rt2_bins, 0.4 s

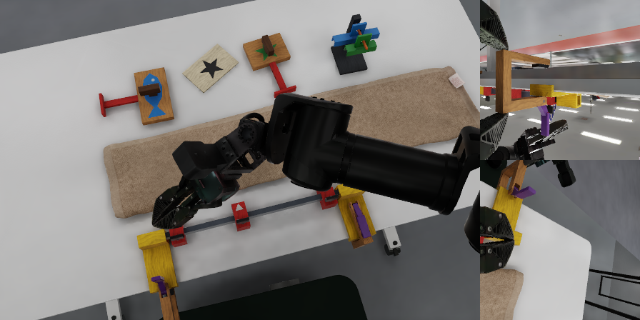R 360 155 87, -24 78 -58, 96 29 0, 0. L 190 170 -18, 87 -49 1, 0 1 100, 81. Camera 170 50 856, 33 -8 -94, -23 -97 0

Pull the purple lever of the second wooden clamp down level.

0 128 128 128 128 128 128 255 137 128 128 128 128 128 147
